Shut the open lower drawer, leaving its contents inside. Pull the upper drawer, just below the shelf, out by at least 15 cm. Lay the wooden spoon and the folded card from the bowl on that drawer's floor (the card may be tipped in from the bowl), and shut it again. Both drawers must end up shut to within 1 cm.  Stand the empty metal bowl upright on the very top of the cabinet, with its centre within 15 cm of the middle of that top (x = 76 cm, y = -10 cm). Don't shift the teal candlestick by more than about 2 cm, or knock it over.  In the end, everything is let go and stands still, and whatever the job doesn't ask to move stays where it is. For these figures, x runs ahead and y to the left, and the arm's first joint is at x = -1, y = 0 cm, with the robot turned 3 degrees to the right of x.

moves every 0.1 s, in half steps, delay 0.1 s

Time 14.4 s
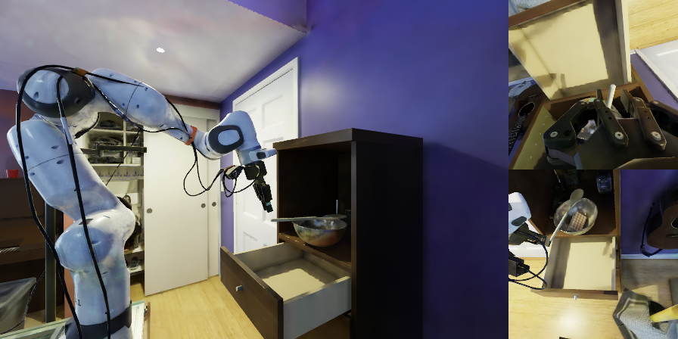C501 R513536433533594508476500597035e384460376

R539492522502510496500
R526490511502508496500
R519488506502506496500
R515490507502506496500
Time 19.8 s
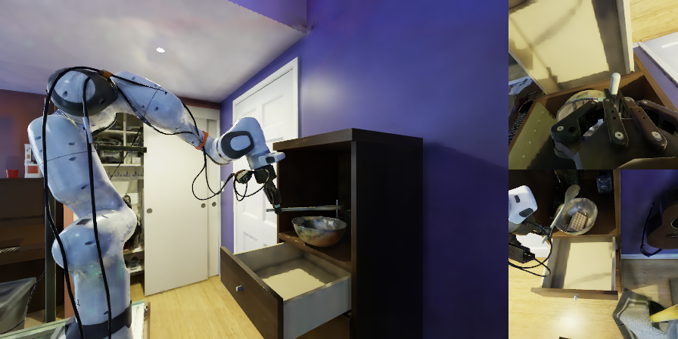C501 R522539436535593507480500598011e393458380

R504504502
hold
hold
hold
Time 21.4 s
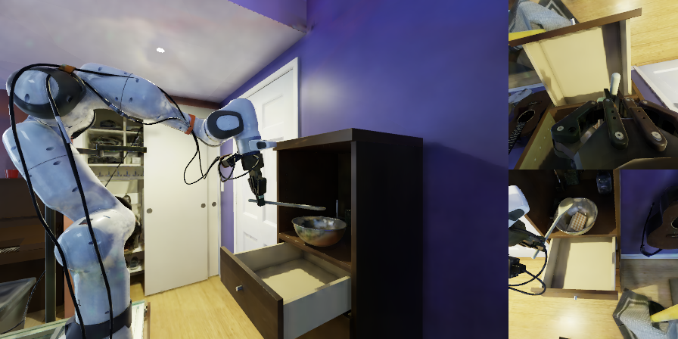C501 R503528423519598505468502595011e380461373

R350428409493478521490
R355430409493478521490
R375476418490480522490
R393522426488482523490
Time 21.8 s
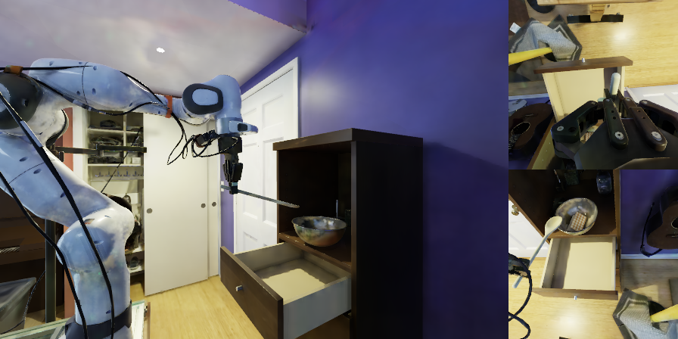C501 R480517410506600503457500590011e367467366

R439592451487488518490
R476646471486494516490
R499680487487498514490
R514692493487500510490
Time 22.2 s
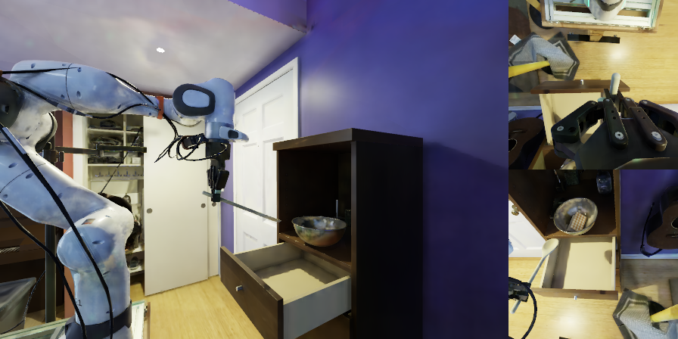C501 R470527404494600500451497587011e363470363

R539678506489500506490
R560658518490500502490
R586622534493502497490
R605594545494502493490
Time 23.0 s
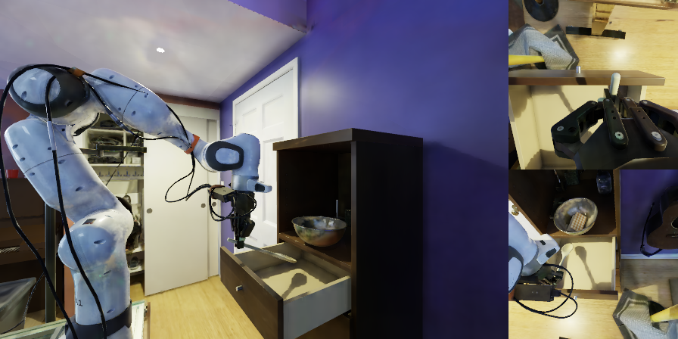C501 R489562413493600498449498586011e387459372

R566600534499506493490
R536610518499506493490
R513614506499506493490
R496614498500506491490
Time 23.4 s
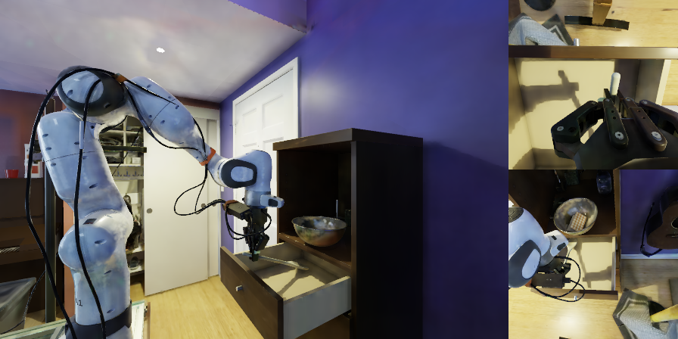C501 R499576418495600499449498586011e403457378

R489600495500506491490
R485586493501504494490
R486562496501504494490
R490546498500504496490
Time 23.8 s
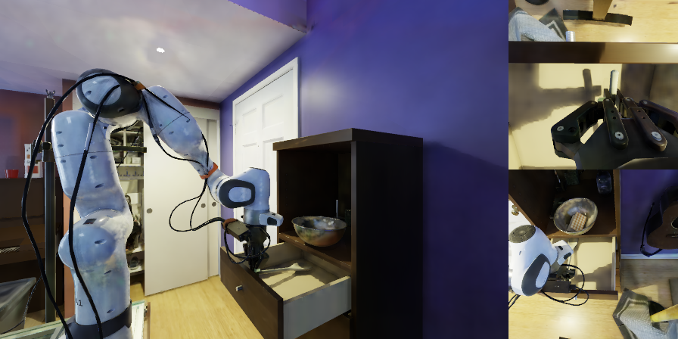C501 R499589418498600500450499586011e409457381

R492528499500504496519
R492518499500504496519
R492512499500504496519
R494508499500504496510
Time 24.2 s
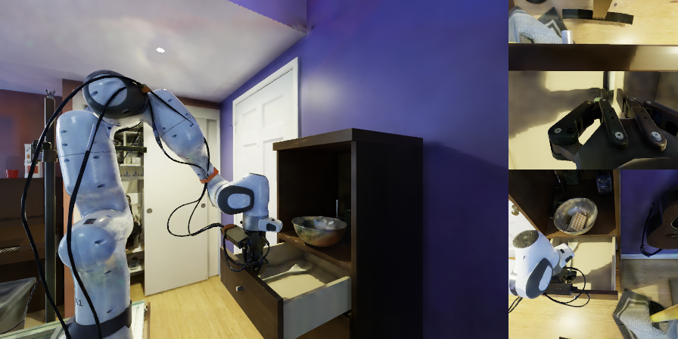C501 R499593418498600500450499586025e412457381

R494508499500504496500
R494508499500504496500
R494506499
R494504499
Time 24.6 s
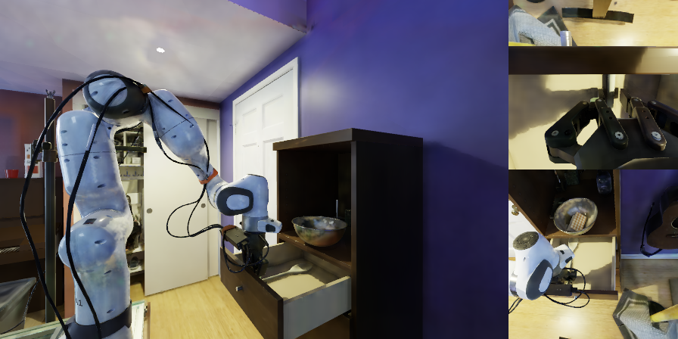C501 R498594418499600501450499587030e412457382

hold
R499496497
R500496496
R502494496
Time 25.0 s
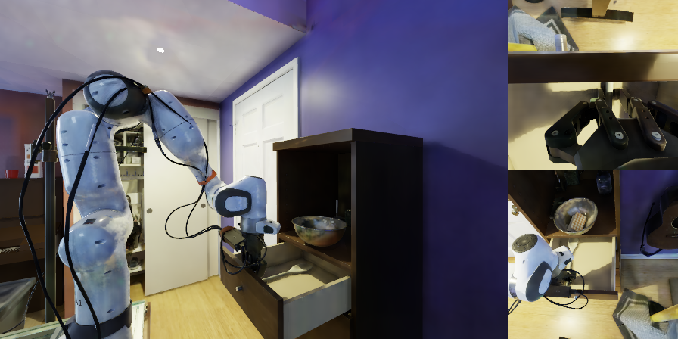C501 R498594418499600501451499587030e412457382

R500492496
R500488496
R500464496
R500440496
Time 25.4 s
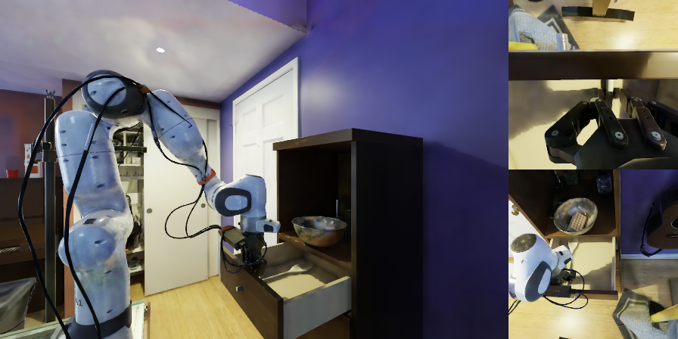C501 R498593418501600501451500587030e410457381

R498394495
R499354497
R503324499497498501500
R505310498497496501500
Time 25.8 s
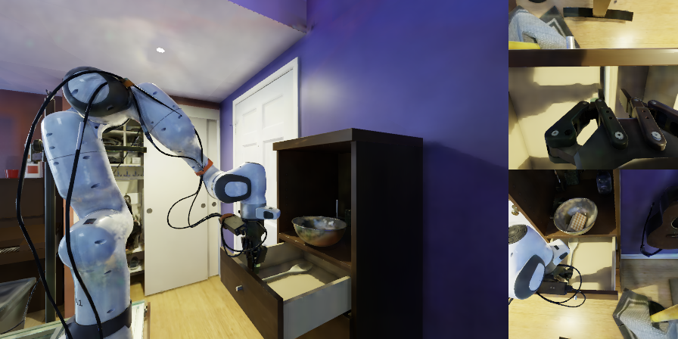C501 R499580418501600500451500587030e402457378

R522328505495476496500
R539352511492458490500
R555388518489438486500
R562416523487430485500
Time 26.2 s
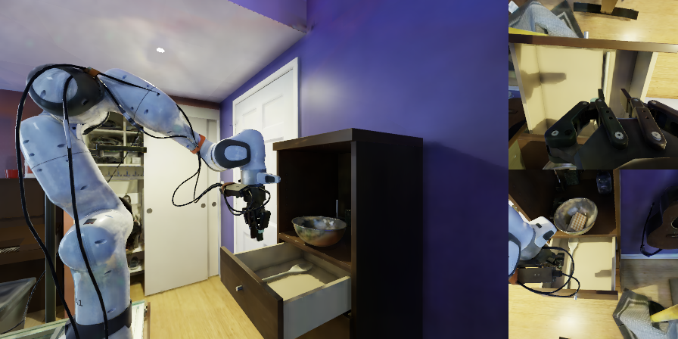C501 R503555419508600499442506581030e391458373

R567434528485424485500
R571440527485422485500
R575452529486422483500
R578462531487422481500
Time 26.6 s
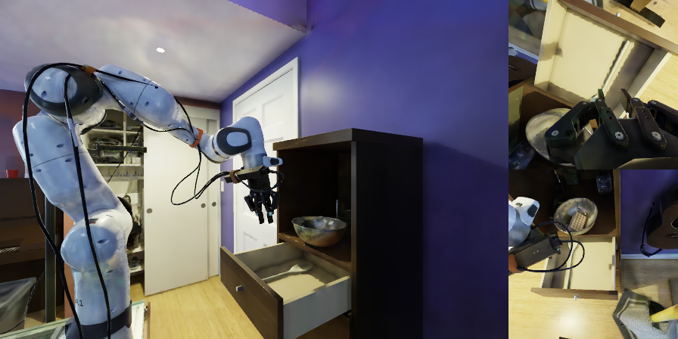C501 R511543422520598496419519556030e391458372

R578480531487422481500
R576494532487420481500
R574504531487422481507
R570512529487424481507
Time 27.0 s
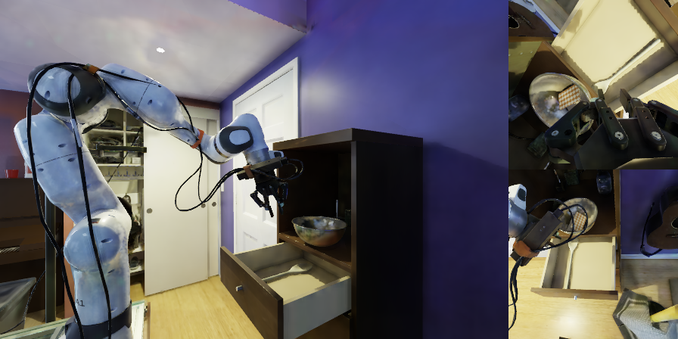C501 R520538425533594500408532521031e393458372

R557516524488434484507
R547518521488444488500
R533516515493460492500
R524512511495474496500
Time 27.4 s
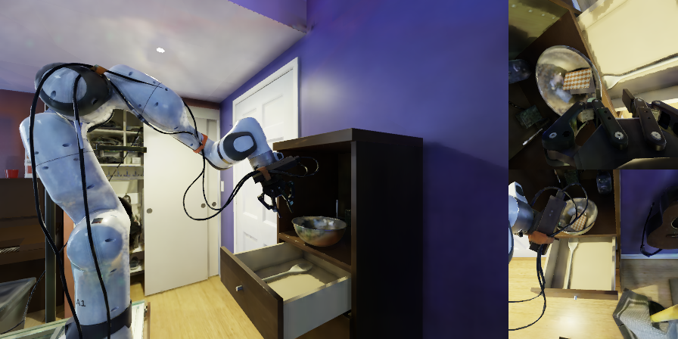C501 R528539429541591506409541492039e396458372

R516510507496484498500
R513508506497488501500
R511508505497492501500
R512508503497492501500
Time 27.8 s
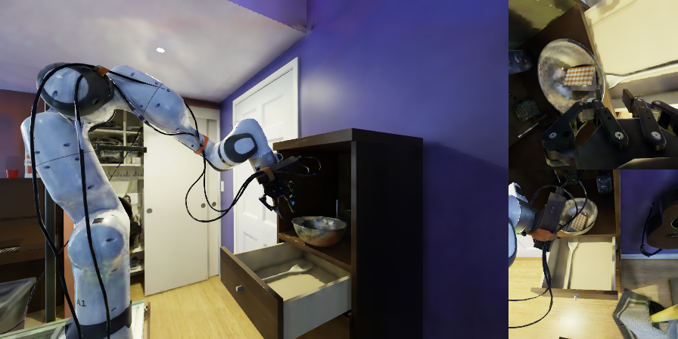C501 R529539429542590508411543485039e397458372

R512508503
R510506502
R507502503
R505498502
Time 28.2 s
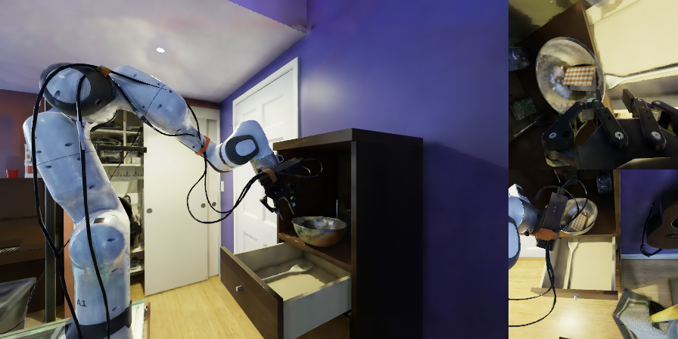C501 R530541429542591508411542482039e399457372

R503494503
R502494501
R500496500
hold
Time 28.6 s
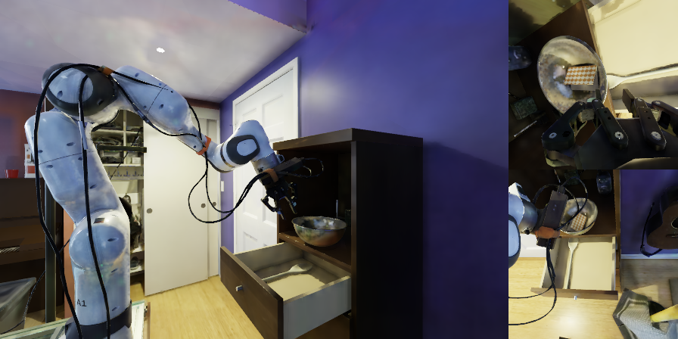C501 R530540430542590508411543482039e399457372

hold
R496502498
R496502498
hold
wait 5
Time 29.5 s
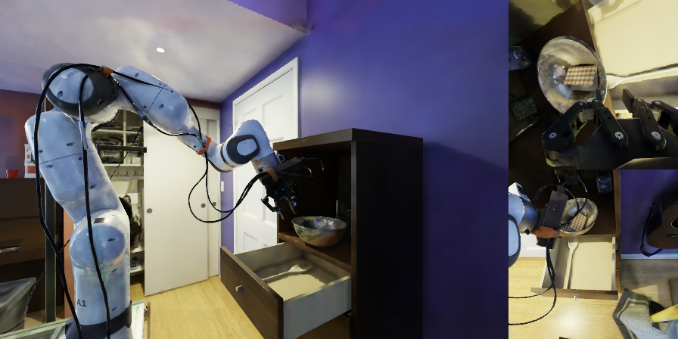C501 R530541430542591508411542482039e400457372

hold
R502504501
R504508502
R516528503502500501495
R530548507502500501495
R542564508501500498493
R552572512
R543558511
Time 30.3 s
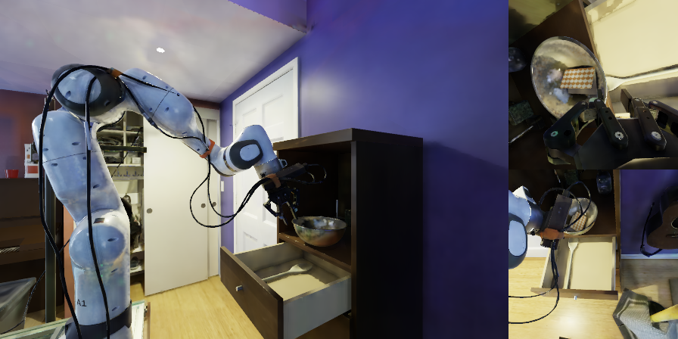C501 R532546430540591508410541482032e403457374

R535540509
R526518505
R520502505
R514496502502500495470
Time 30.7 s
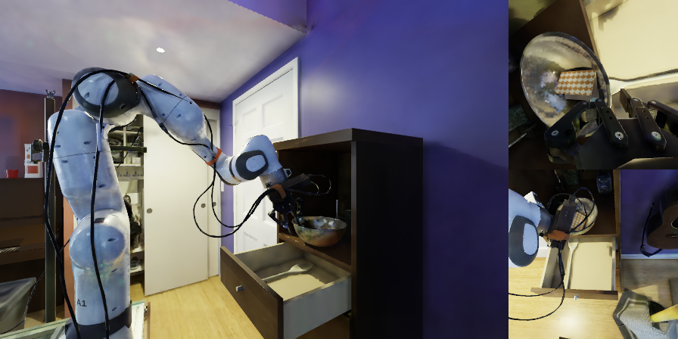C501 R536553431539592508410540482030e409457378

R513494501502500496470
R511496500502500496473
R511498500502500496483
R508500501502500496491
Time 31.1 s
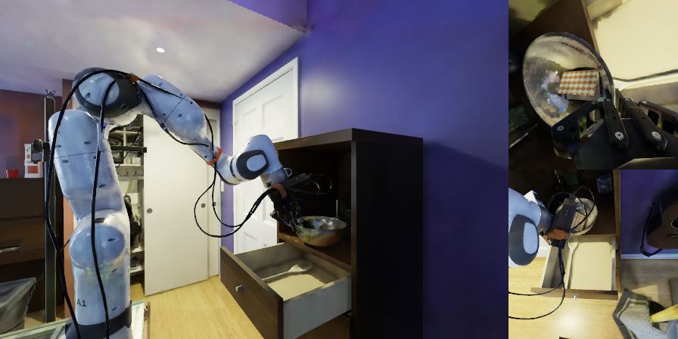C501 R537553431540591508410541482010e410457378

R508500501502500496491
R506498501501500498491
hold
hold
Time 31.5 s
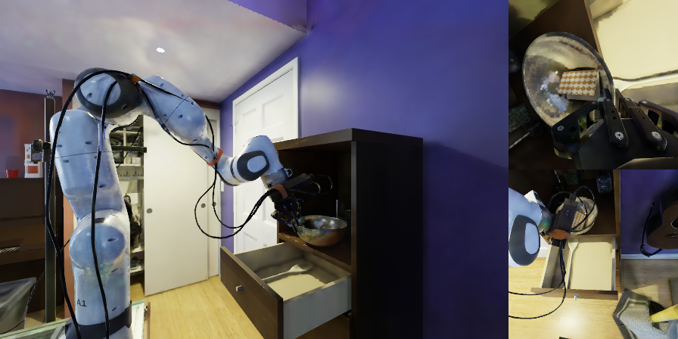C501 R537553431541591508411542483010e410457378

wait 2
R498496499
R496494498
R489482495
R480470491
R473460486
R464452482
R464460482
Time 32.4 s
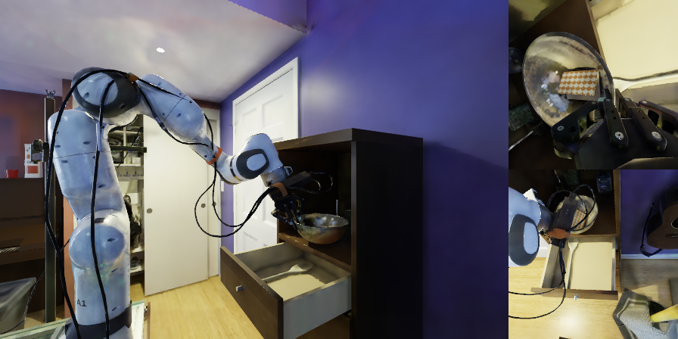C501 R538551431542590509411543483010e409457377

R465470484
R471484487
R474494490
R475500491
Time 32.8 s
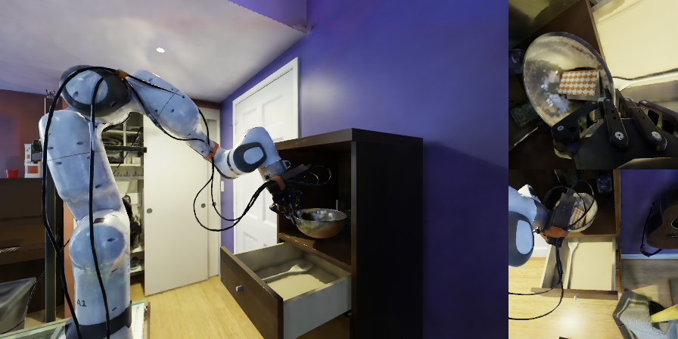C501 R536546430542590509411543483010e405457375

R475502491
R475500491
R478498495
R484496497
